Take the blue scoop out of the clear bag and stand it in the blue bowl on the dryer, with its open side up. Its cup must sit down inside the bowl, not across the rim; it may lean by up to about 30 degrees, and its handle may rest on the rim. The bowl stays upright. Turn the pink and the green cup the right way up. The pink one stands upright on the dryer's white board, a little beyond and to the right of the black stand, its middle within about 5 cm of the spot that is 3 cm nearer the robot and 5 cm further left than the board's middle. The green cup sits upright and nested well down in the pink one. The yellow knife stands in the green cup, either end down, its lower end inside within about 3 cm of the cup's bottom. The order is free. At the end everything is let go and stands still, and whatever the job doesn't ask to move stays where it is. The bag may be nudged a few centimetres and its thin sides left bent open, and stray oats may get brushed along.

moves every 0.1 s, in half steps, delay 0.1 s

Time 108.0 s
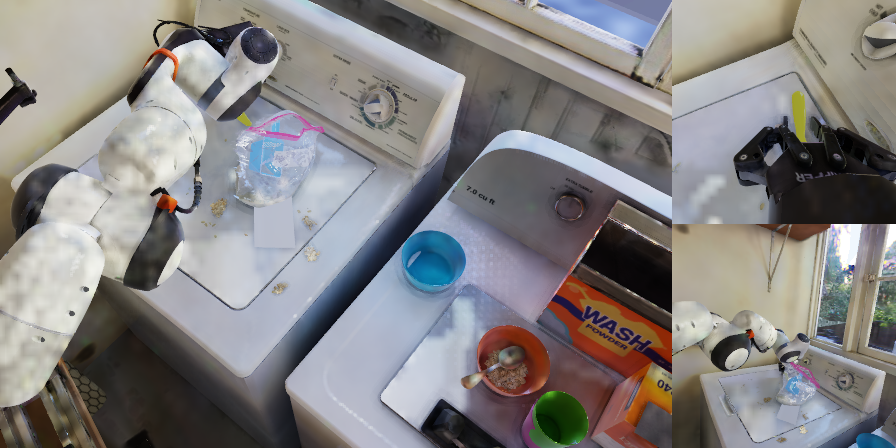C557 R439734490466580549587508548046e426656348

R506512500
R504512500
R502512498
R502512498
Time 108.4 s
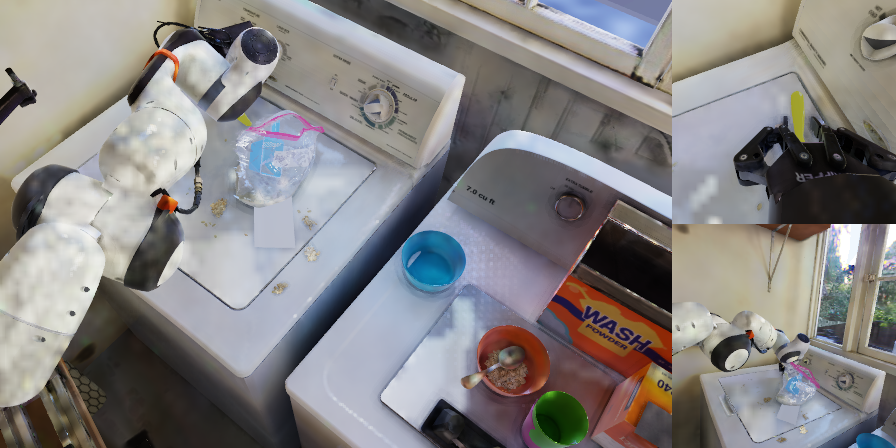C557 R439734491466580549587507549046e426656348

R502512498
R500512498
R500512496
R500512496
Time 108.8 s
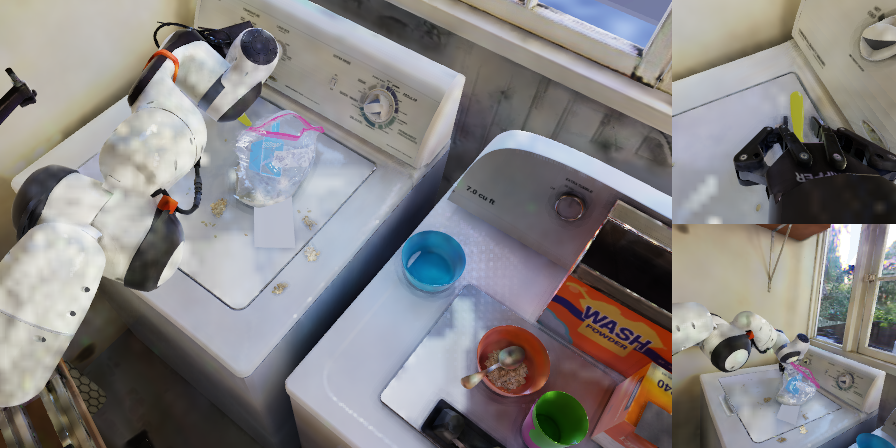C557 R440734491467580550587506549046e426657348

R500512496
R500512494
R500510494498500500460
R500510494498500500460
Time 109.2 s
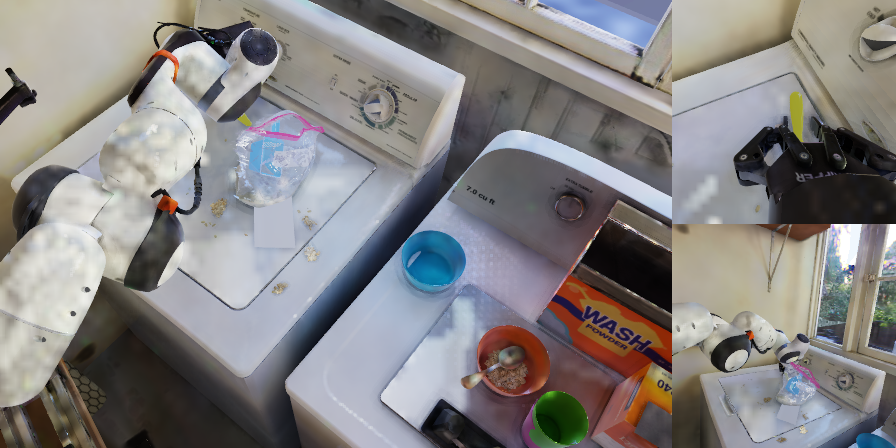C557 R440734491467580550587505549043e426657348

R496512494498500502460
R488512490496498504467
R490514490496498504476
R490514488496498502482
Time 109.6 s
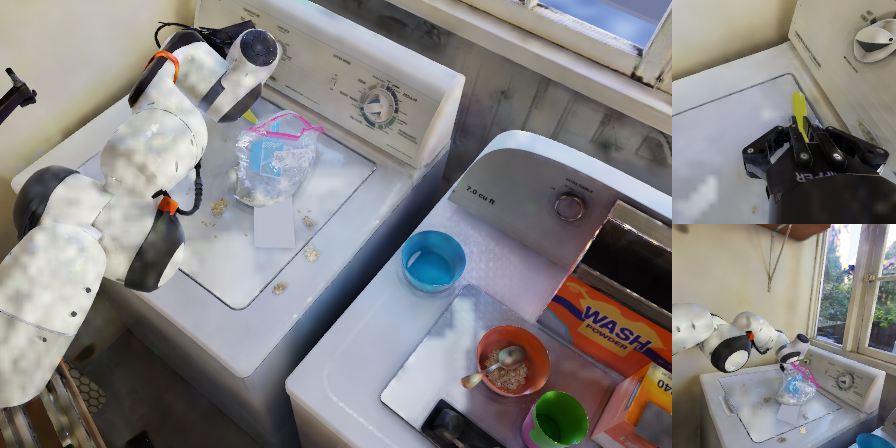C557 R441734492468580551588504548017e426657348

R490514488496498502482
R490514488496498502482
R490514488
R490514488
R490514488
R490514488
R490470484494498500490
R489428478492496500490
R485398462486494494490
R486370448480494487490
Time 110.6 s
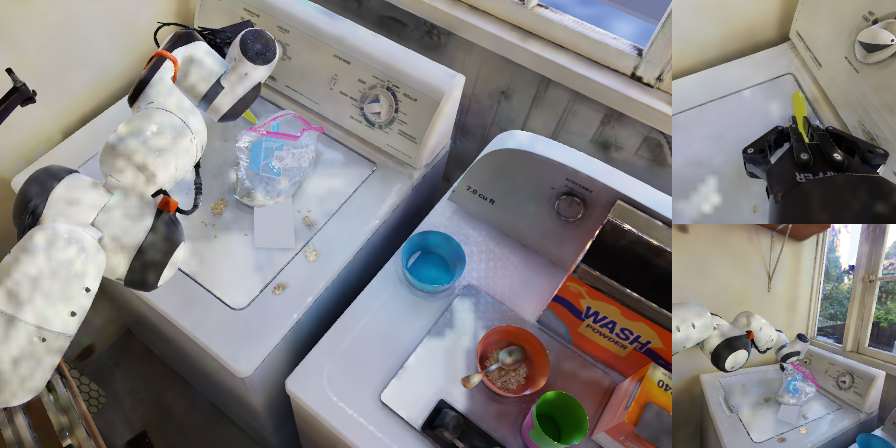C557 R440732492468580550587504549017e425653347

R486348430472492483490
R492374434476496485490
R492376424474496483490
R492380416473496479490
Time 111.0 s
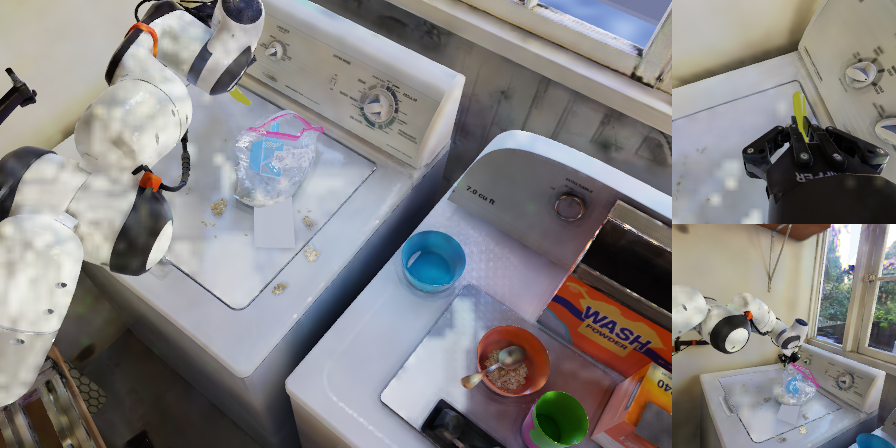C557 R438716487472586542584502554017e424641345

R489372408469494475490
R487358404467494473490
R488382422475498481490
R490380422477498481490
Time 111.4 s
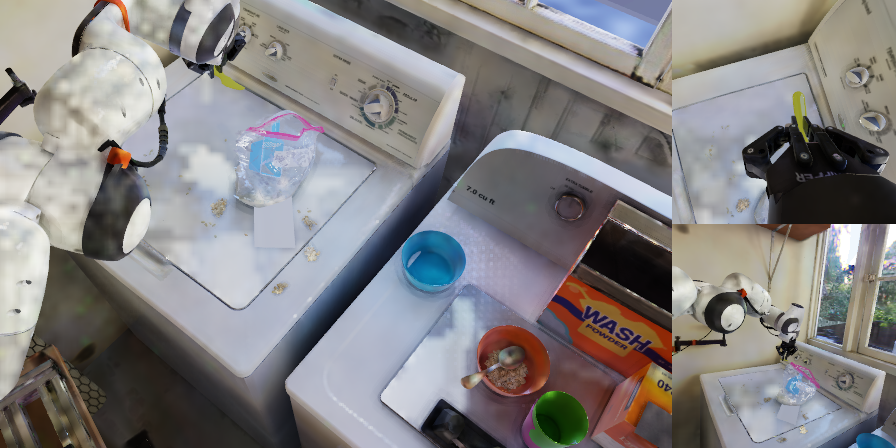C557 R436703478481594528581499558017e421630342

R496414438484500486490
R499438452488502490490
R499456466492504496490
R499466472494504498490
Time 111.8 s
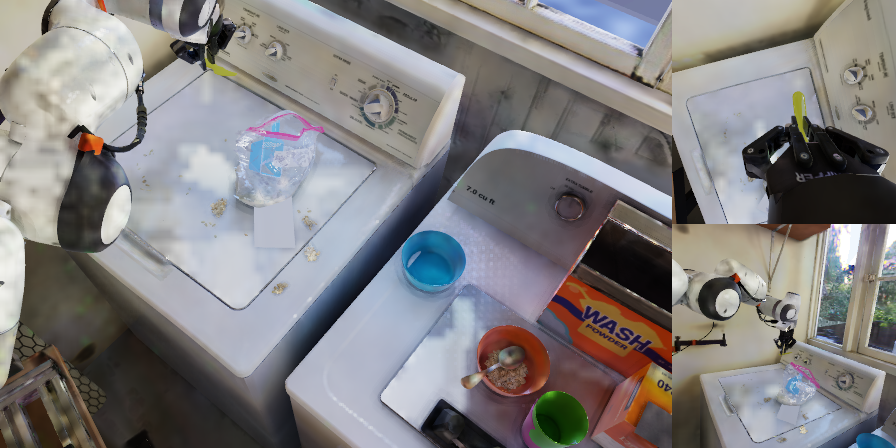C557 R436696473485596523580498560017e419624341

R499466476496504498490
R497464478
R495462482
R494464486
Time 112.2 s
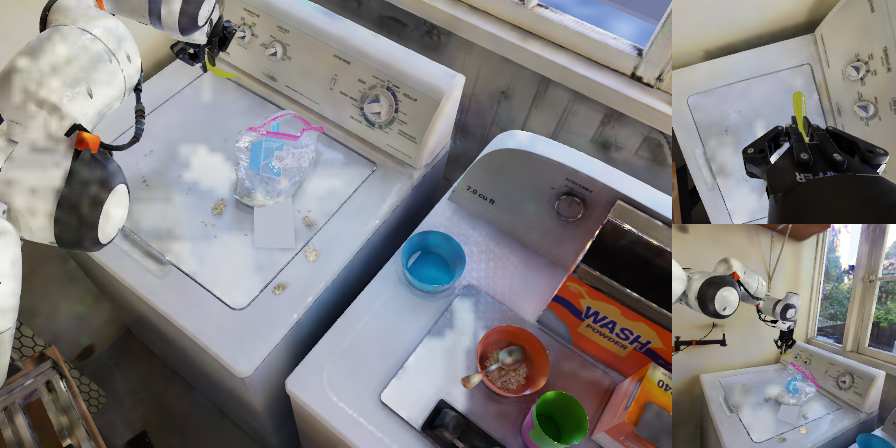C557 R436695471486597521581499559017e418623340

R496474490
R498488494
hold
R498508504
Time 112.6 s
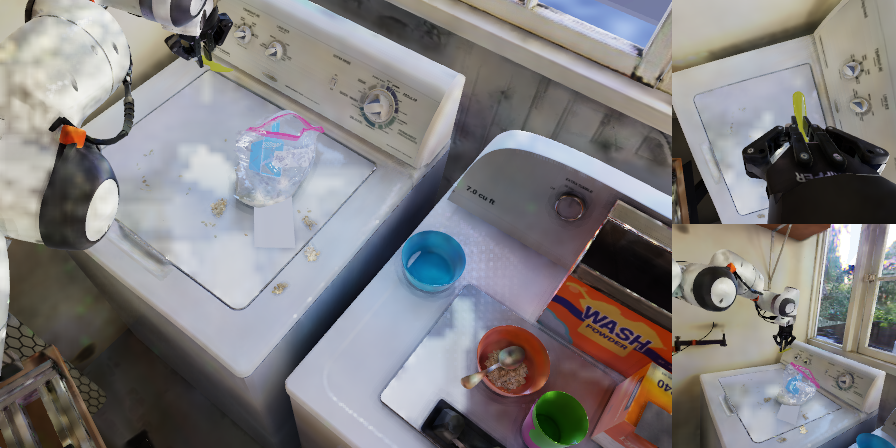C557 R436691469487597521581498558017e417619338

R498508508
R498504510
R498500510
R500500510
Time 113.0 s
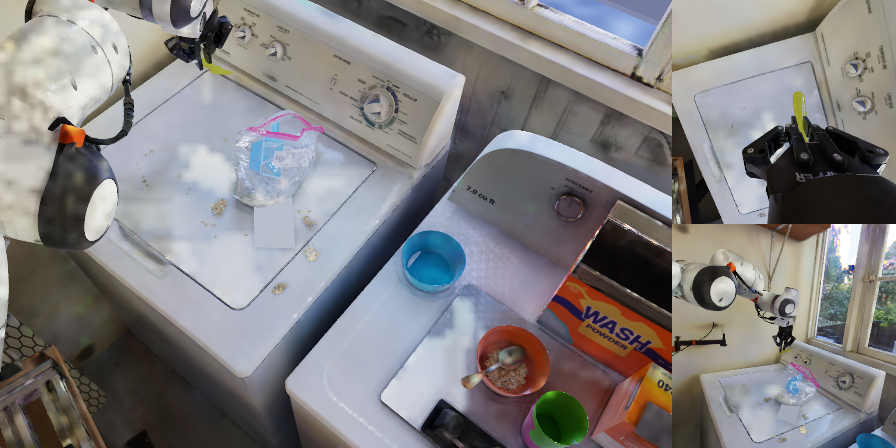C557 R436692469487597520581499558017e417619338

R500500510
R502500510
R502500510
R502502510
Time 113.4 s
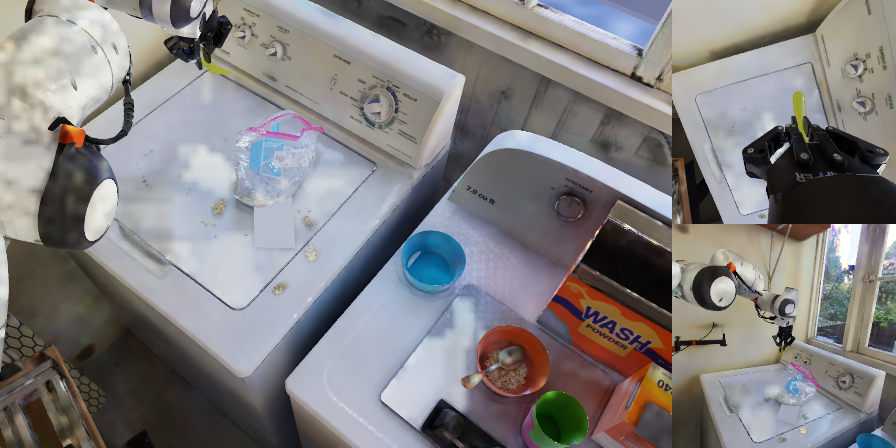C557 R436692469487597521581499558017e417619338

R502502508
R502502506
R502500506
R500498504
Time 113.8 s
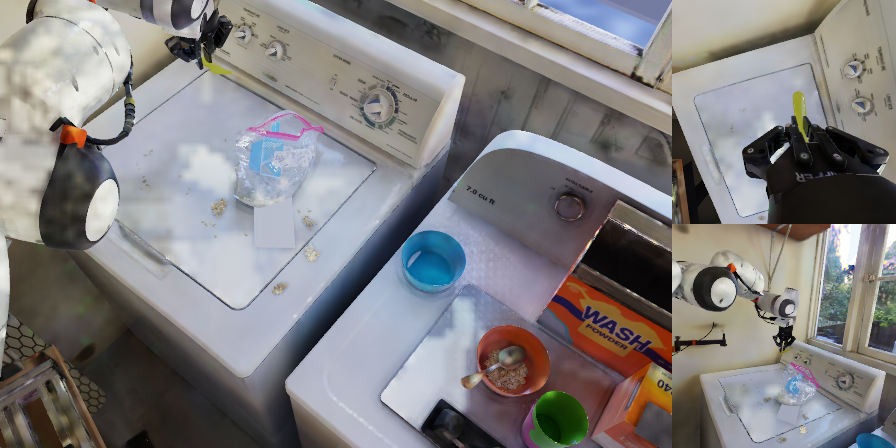C557 R436692470487597521582499558017e417620338

hold
hold
hold
hold
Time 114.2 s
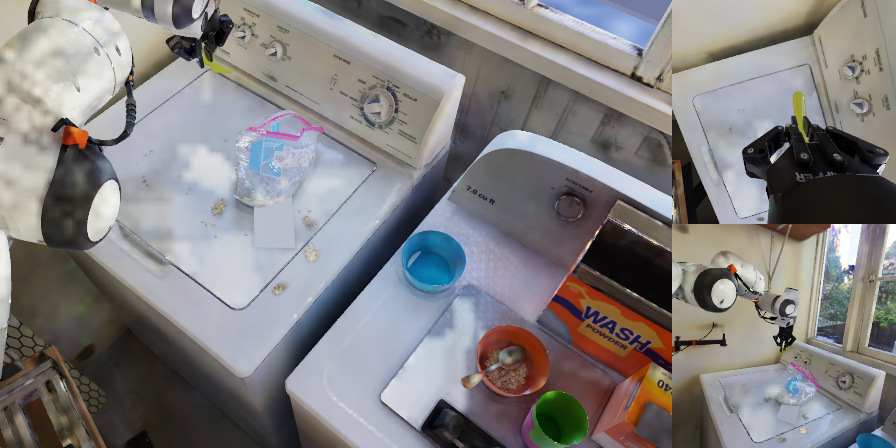C557 R436692470487597522581498558017e418620338

hold
R512502494e504498498
R555508484500498492490e510494492
R623516466501496482490e523488483
R702522438501494468490e537480473
R775528400497490456490e549470459
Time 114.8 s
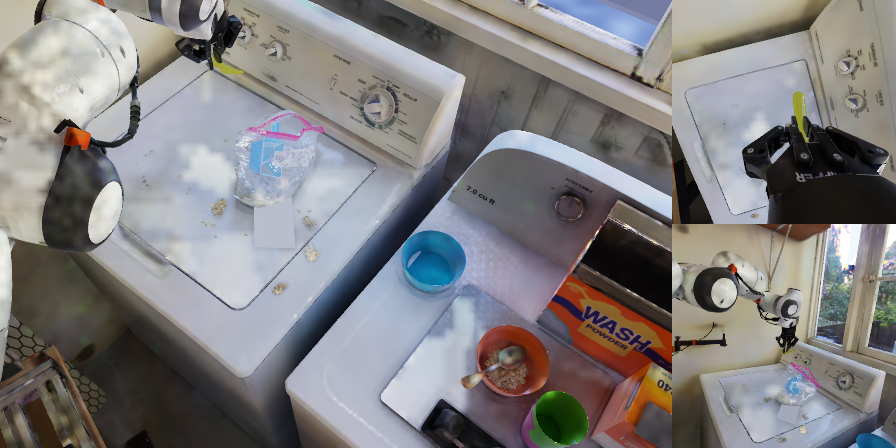C557 R448693468492597523580493560017e420620337

R715522410495492466490e537470463
R740516373491490460490e537458451
R773504328485484452490e536446439
R708498354487486460490e522446447
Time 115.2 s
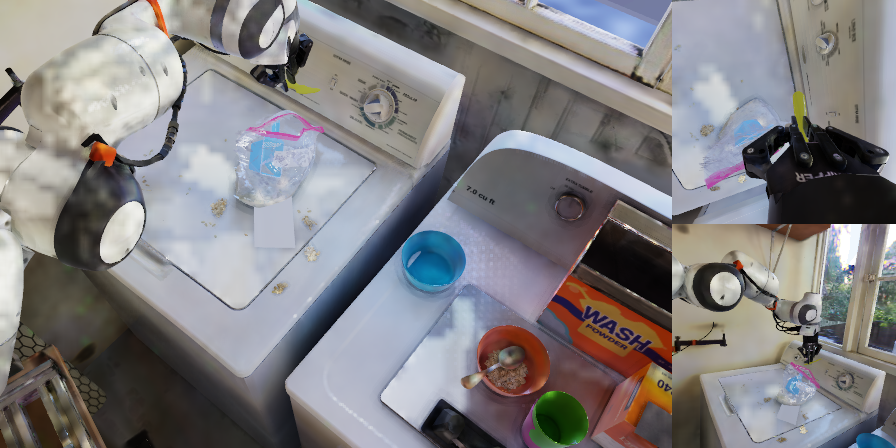C557 R489697454511597521574478564017e428620333

R742492299481486459490e528438433
R655490348485488472490e514446446
R702486288475486463490e518440433
R635486338481488473490e508448446
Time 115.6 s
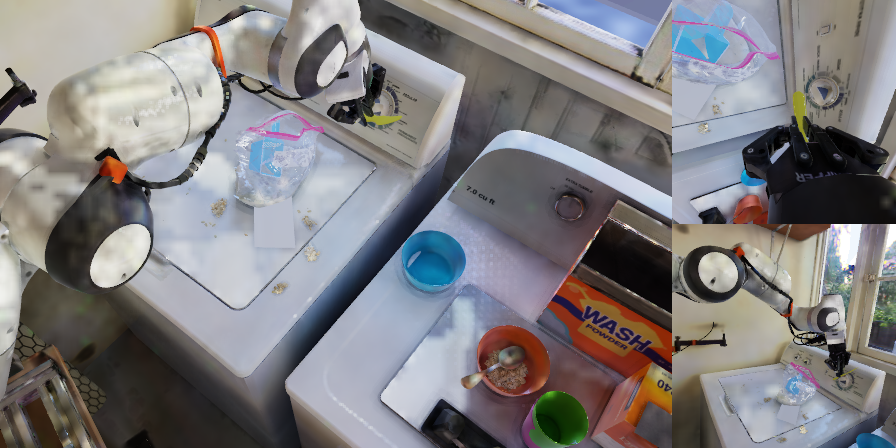C557 R524697431527595515565470570017e434616327

R683480265473484467490e514442430
R621482321479488477490e506450444
R658476247469484473490e510442428
R600480309477488481490e502450442
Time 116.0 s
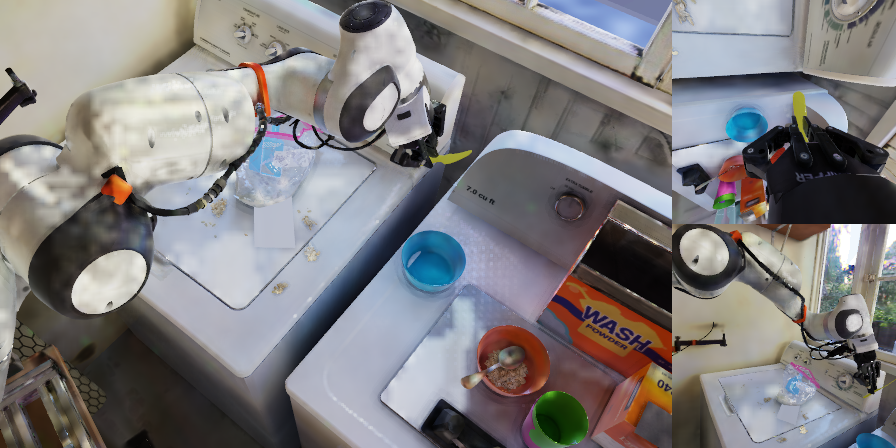C557 R552696402540591506557470577017e438612320

R626474240467484479490e504444428
R576478308476488485490e496452444
R592472245468486483490e498448430
R591468197460484485490e496444420
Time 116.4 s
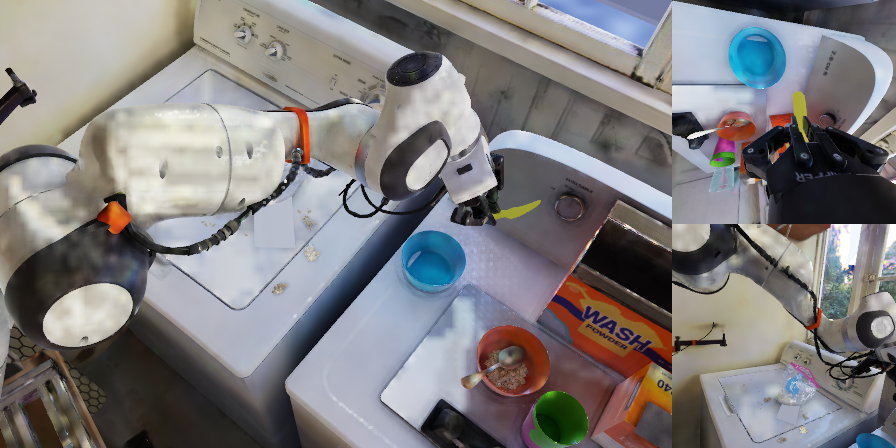C557 R572693369549587496550476583017e441608312

R559474258468486489490e492450434
R546474239468486493490e490450428
R523474247468484495490e484450430
R509474250466484497490e480452431
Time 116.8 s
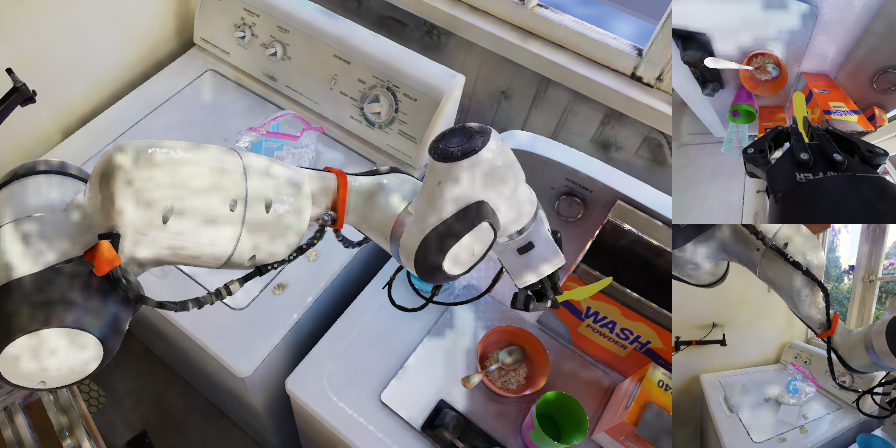C557 R587689328555582483545489589017e443605304

R494478280472488499490e480454437
R480486349482490501490e477462451
R472492425490490502490e477468467
R469496477496492502490
